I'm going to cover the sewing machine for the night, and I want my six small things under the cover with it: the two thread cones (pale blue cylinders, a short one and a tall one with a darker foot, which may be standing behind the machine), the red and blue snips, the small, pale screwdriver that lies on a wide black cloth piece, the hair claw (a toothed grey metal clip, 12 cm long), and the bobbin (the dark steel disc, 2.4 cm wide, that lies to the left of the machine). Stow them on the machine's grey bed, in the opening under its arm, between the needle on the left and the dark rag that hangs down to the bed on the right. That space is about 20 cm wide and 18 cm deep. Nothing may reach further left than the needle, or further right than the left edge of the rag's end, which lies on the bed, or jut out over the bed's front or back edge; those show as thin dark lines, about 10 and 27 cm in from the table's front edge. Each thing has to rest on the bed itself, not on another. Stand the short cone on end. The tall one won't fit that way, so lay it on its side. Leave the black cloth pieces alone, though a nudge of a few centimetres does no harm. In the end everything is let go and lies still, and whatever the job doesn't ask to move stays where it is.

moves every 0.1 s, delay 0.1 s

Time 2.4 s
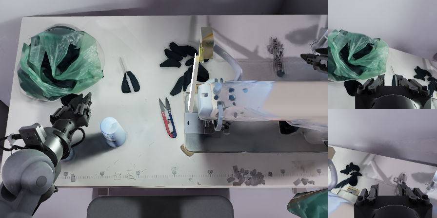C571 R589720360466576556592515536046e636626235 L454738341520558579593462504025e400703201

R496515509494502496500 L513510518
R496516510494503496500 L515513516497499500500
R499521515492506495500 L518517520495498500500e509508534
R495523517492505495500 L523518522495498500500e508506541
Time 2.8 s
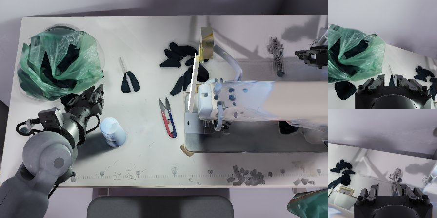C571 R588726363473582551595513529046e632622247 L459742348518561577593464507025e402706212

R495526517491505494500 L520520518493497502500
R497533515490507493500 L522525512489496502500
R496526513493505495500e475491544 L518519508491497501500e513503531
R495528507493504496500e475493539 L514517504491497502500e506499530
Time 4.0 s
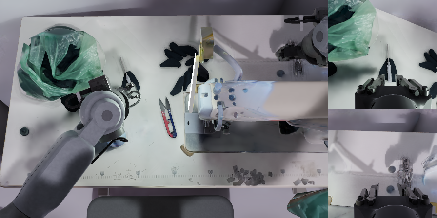C571 R587754372496595531600502507046e610620284 L475762354506583555592474529025e415709242

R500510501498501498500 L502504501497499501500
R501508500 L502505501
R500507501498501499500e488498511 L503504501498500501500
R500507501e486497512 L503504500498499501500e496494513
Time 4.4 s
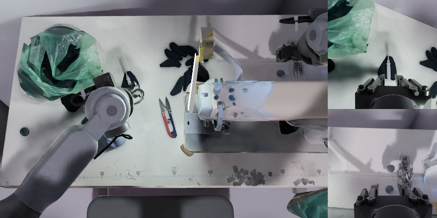C571 R587758372498596528600501505046e606621287 L476764354504585552592477532025e414707247

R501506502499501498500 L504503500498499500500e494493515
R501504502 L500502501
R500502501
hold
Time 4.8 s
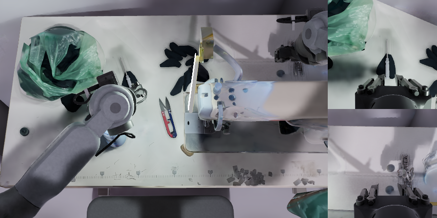C571 R587760373500596527600499504046e603621290 L477765354504586551592477533025e413706250

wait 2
R507501499499498500500 L499503502
R514502498499497500500 L498506503
R528506497498496499500 L498510505
R536510495497494499500e497504503 L498513507
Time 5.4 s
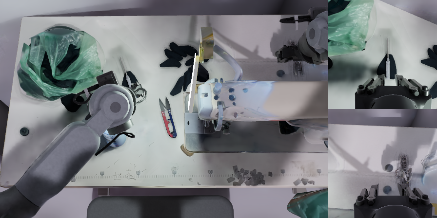C571 R591761372498597526600500509046e603622290 L477767355504586550592477533025e413706250

R528507497498496499500e495501504 L499510505e498496508
R520513500 L501509504e498496509
R514520503499497500500 L500509505
R512525501 L499509504
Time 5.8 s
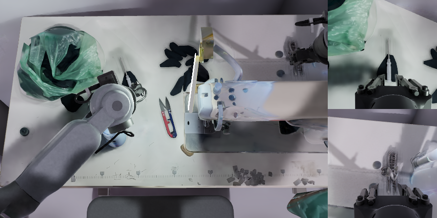C571 R599764373497597524599500513046e601624291 L477770357504586550592477533025e413705252

R508524502 L500506503
R500518502e487512510 L502502502500500500475
R499511502e488506508 L501502500499500500475
R501505501500500499460 L501501500499500500485
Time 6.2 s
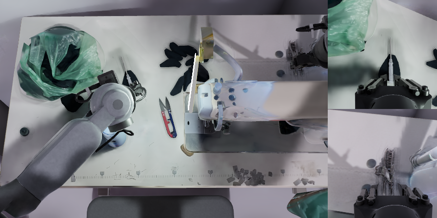C571 R602772373497597523599500514046e598630294 L476772358503586550592477533012e413705253

R500502501500500499460 L502500500500500500491
R500500500500500500465 L501501499500500500491e497497504
R500500500500500500480 L501501499500500500491e496496504
R501500500500500500480e494497504 L504497497
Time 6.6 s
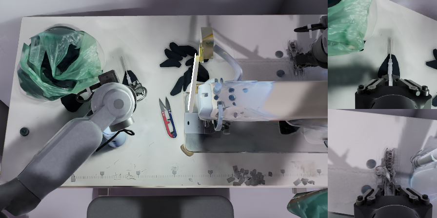C571 R601773374498597523599499514021e596631295 L476772358503587550592477533009e413704254

R501500499500500500480e493497505 L508494495500502500491
R501494500 L517487490500504500491
R499487501 L523483485500504500491
R499473503 L526482482500505499491
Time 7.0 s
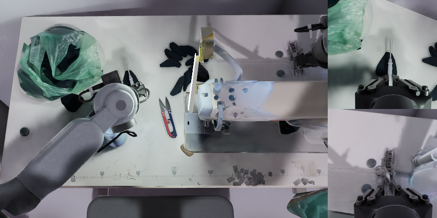C571 R601771374498597523599499514021e595627295 L481768355504587550593479531009e413704254

R499464502502501499490 L525485480500506499491
R499467503 L518489484500504500491
R496467500503501500490 L517493482500505500491
R497465497503501499490e502464491 L516496477500506500491e492498497
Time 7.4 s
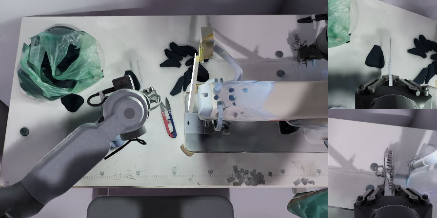C571 R600759374500597525599497514021e598617292 L489763349507586550595478524009e413705253

R495461496503502499490e501461490 L515498474500507500491e490498497
R496460496504501498490 L514499474501507500491
R493460496504501499490 L515499473501507500491
R495461494503502499490 L515500472500507500491
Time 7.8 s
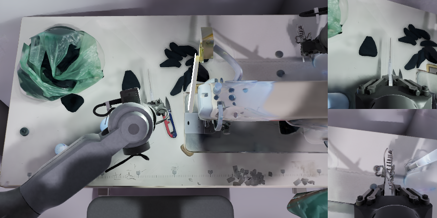C571 R598744372502596530599494513021e600604288 L495763339512586550596478515009e411705251

R493462493503502499490 L515500472500508501491
R491464490503502499490 L514500472501508501491
R490467488503502499490 L514500472501507501491
R488469485e497469483 L514500473500507500491e492496500
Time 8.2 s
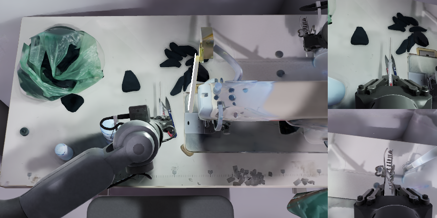C571 R595732369505594533599491511021e602594281 L500762331515586549598479506009e410705249

R486471481e495469482 L514500473500507500491e492496502
R486471480502501500490 L513499474501507500491
R485471480 L515500474501507500491
R484473478 L516503473500507500491
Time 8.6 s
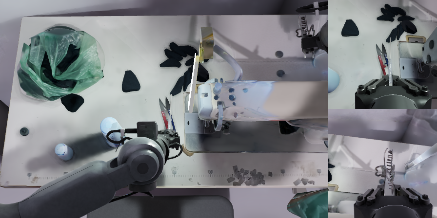C571 R588720361505593535599490511021e601583273 L506762320520585548598480495009e408705247

R485473479501501500490e494474480 L516504473500507499491
R485474477e494475479 L518505473500507499491
R485475475 L518506473500507499491e498499502
R486477476 L518506475500507498491e498498503
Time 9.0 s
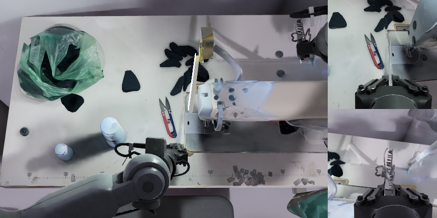C571 R581710352506593536599490511021e601574265 L513764310525585546597479486009e408705246

R487483472 L517505477500507498491
R488488468500501499490 L515506476500507499491
R489492466 L516506474500507499491
R489494465498500500490e507494478 L518506479500506499491
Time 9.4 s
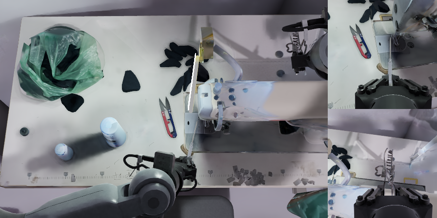C571 R576704343506593536599489511021e601569257 L519766303530584545595478478009e408705246

R490496464e510497477 L519506485500505499491
R487497464498501502490 L519507487500505499491
R493498476 L511505491
R496498480 L510505499
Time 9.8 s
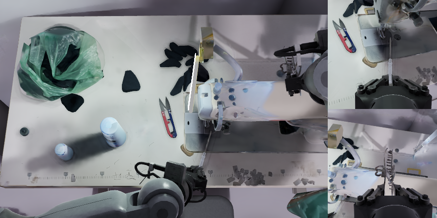C571 R571702329506594534599489513021e604567249 L526768297535584542593476471009e412706247

R496499479499502500490 L512504505501501500491e510499513
R494500476e506501487 L513504506e510498514
R497499481498501500490e508502488 L509504505
R495500484 L508503503501501500491
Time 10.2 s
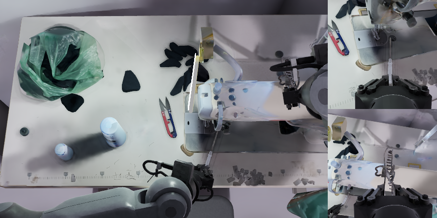C571 R570702323507594533598488513021e605567245 L530769299535583543592477470009e415707249

R497500489 L506502502
R498500490 L505502502
R499500491 L505502503
R500501490 L504501503
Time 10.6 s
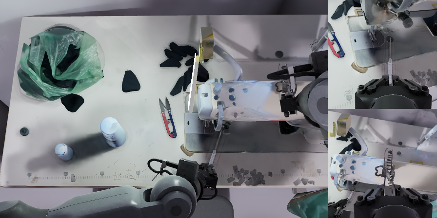C571 R568701319506594533598489514021e606567243 L533770300535583543592477469009e417707251

R500501490e504502494 L504501503e502496510
R500501491e505503495 L504501503e502496511
R498501492 L503501503
R500501494 L501502500
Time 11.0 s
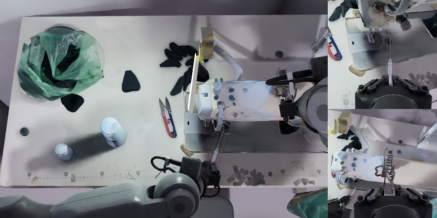C571 R567701316507594533598488514021e607568241 L535770302535583544592477468009e418706253

R501502496
R502502497
R502502497
R502502497
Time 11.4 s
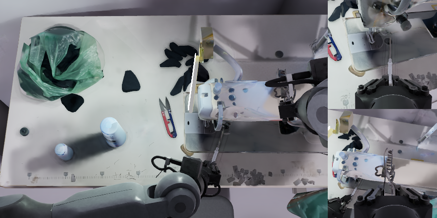C571 R567700316506594533598488514021e608568241 L535770301535583544592477469009e419706253

R502502497
R502501498
hold
hold
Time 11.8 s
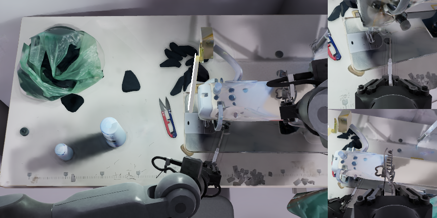C571 R568701315507594532599489512021e608567241 L535770301535583543592477469009e419706254

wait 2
R498503495498500501490 L501500507501500500491
R496505491497499502490 L501501513502499501492
R494509482495499502490 L502502526503497501491
R491513475493500503490 L503502535503495501492
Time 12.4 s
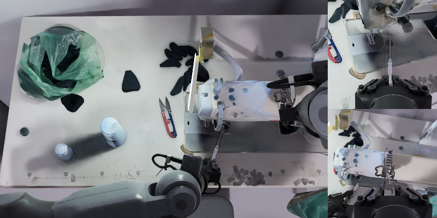C571 R566703312505596529599491513021e608568241 L535771306534582545593478469009e420706255

R493510481495500502490 L501501528503496501492
R492511479494500503490 L502502523502497501492
R489514472492500504490 L503504523502498501492
R492511479494500503490 L502502519
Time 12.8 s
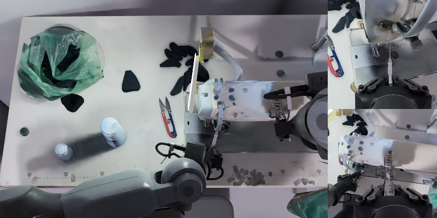C571 R563707302501598520599497514021e609569241 L536772316531581549594480473009e424706258

R493511479495499503490 L501502510
R490514473493499504490 L502501505
R492511478494500503490 L502500505
R493513481495500502490 L501499503
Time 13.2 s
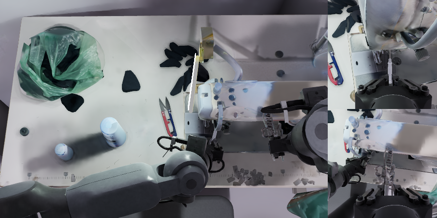C571 R560711294497599512599502514021e610571243 L536773319530581550595481474009e425705259

R491518478494499503490 L502499501
R491529481496499504490 L501498501500500499514
R494535490499499503490 L501499501500500500511e499497505
R495539494500499503490 L500499501500500500508e499497506
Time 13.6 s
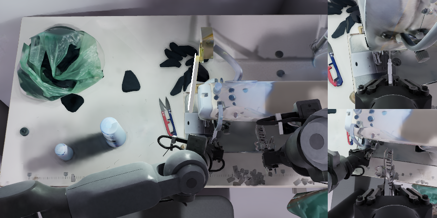C571 R558721290493599510599505516021e613577248 L536773319531581550594480474018e425705260

R495539499501499503490e519539522
R497530500501499502490e518535514
R496530501502500503490 L499497496
R497534504503499502490 L498493492
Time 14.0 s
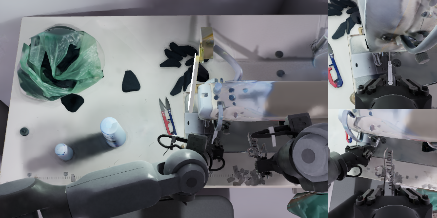C571 R556733291490599513598508518021e618589256 L536772320531581550594481473019e425705261

R499530500501500502490 L498493491
R498530500501499502490e508530513 L495488485500500500505
R498534504503499502490e507534515 L490482480500500500505
R499530502 L493483481
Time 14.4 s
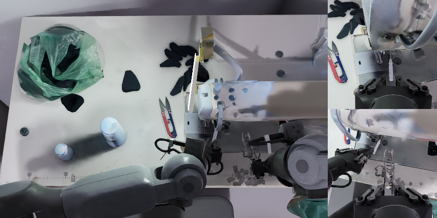C571 R556745294487598518598509520021e620599263 L533767315530581551595481474022e421704259

R499530502502500501490 L485485485501501500509
R498533510505499501490 L474486487502501500508
R499528504503499500490 L478489489501501500505
R499524511505501499490 L478490492501501500508
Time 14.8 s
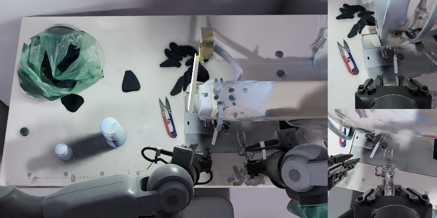C571 R555755296486596522597510521021e619608269 L526763311530580552595482473030e414703256

R497522523510502498490e493529519 L473490493502502500508
R498522521509502498490 L472492494502502501506
R496520520508502498490 L474491492502501500509
R497519527509502497490 L472489493502501500508e471490486
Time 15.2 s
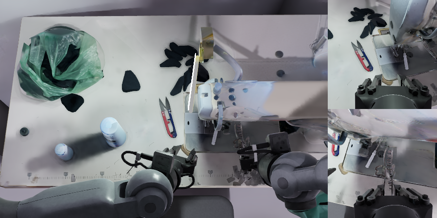C571 R554764306489592537598505518021e615619277 L514758309530578554594484471040e401699253

R496517527509501497490 L472491493501501500505
R496515523506501497490 L472490494502501500500
R496514522503501498490 L468491495503502501500
R496510520503500499490e494513507 L472493495
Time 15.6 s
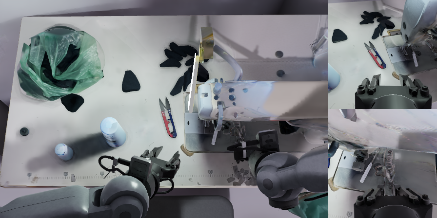C571 R553769315493589545599500516021e611625283 L503756307530577556594485469044e391694248

R497506513e498509502 L472494495502501500500
R499505506 L469494496503501500500
R500504505 L471497496e475481483
R500502503 L472497497502501500500e477480482
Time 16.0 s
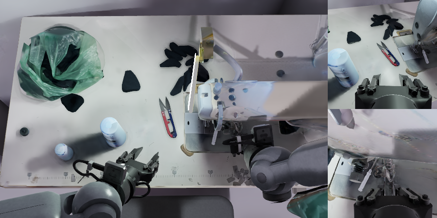C571 R552771321493588547599499516021e609629285 L489753305530576558594488467044e379684242

L468496498503502501500
L469498498503501501500
R500501500499500500514 L471497498502501500500
R500501500499500500512 L467498496502501501500
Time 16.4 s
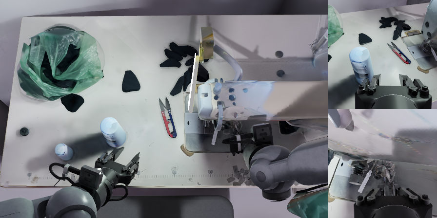C571 R552771321493588547599499516022e609629285 L479752305531573561593490465044e371675236

R500500500500500500511 L470497499503501501500
L472498497502501501500
L467497497502501501500
L470498497502501501500e486472483
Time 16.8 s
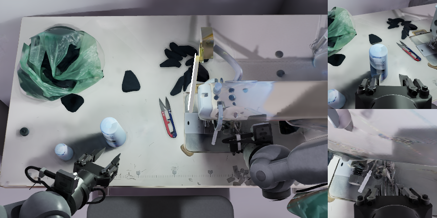C571 R552772321493588547599499516032e609629285 L464750304531571563593493463044e363662230

R501496497 L470499498503501501500e489473484
R501491494 L467498499503501500500
R501490494 L468499499502501501500
R498485490501500500507 L468501502502500501500
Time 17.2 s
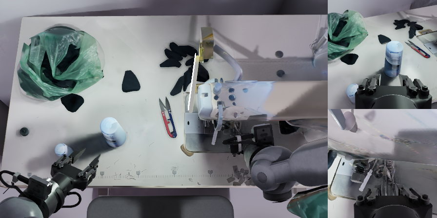C571 R552769319493588547599499516032e610627284 L452749304532569565592495461044e358650225

R494479485501500500507 L466502505502501501500
R493482485501500501505 L468504505
R483488489502500501509 L469505509502500501500
R474493488503500500509 L468506512
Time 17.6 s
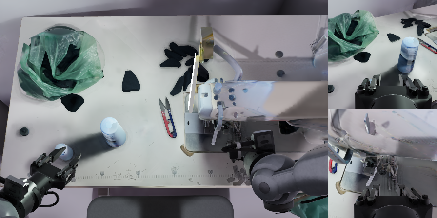C571 R550763315494587549599499515041e610626284 L441750305533567567591496459044e357642222

R468495488503498501507 L467507511502500502500
R466500490503498502500e485522514 L469507512
R464502495504499501500e483528514 L469507513502500500500
R465503495503499501500 L468506514
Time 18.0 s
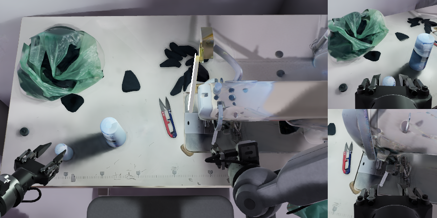C571 R538761312493584554599498516047e604632289 L429753309533566568591498458044e356638221

R464505502504498502500 L469509513
R465506511506498502500 L469510515501499501500
R468506513505498501500e485529506 L470510515
R469507514505498501500e489531502 L472510515
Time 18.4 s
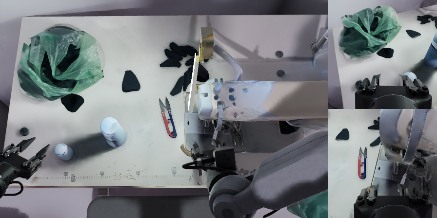C571 R526762314490580559598499517047e596640294 L419756313532566568591499458044e356637221

R471507516506500502500 L473511516
R472507515505500501500 L473511515
R480505509503499501500e492520499 L483507511
R483503509503499501500e499520495 L486505509
